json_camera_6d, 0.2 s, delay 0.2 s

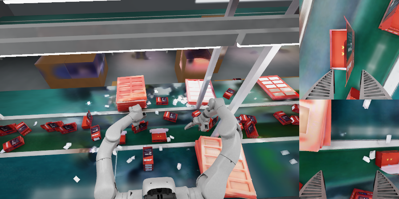R 374 262 1286, -24 60 77, -97 -12 -21, 118. L -133 255 1396, -8 53 84, 42 78 -45, 61. Camera 1324, -2 -68 -73
{"right": {"position": [0.374, 0.262, 1.286], "rotation": [0.036, 0.794, -0.607, -0.971, -0.117, -0.210], "gripper": 0.118}, "left": {"position": [-0.133, 0.255, 1.396], "rotation": [0.903, -0.321, 0.284, 0.422, 0.785, -0.454], "gripper": 0.061}}

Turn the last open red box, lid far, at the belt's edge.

{"right": {"position": [0.374, 0.262, 1.286], "rotation": [0.037, 0.795, -0.606, -0.970, -0.117, -0.212], "gripper": 0.118}, "left": {"position": [-0.129, 0.301, 1.437], "rotation": [0.906, -0.316, 0.282, 0.417, 0.786, -0.457], "gripper": 0.063}}
